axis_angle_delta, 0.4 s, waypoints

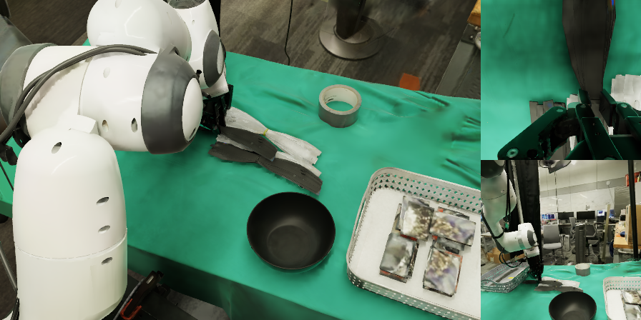R 576 236 13, -1 -15 -99, 100 8 -2, 12. Camera 10 -227 961, 45 32 -83, 58 -82 0

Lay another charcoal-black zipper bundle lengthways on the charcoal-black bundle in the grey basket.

position: 0.2 -0.3 6.6; rotation: 0.57 -0.60 0.56 0.3; gripper: 0.2
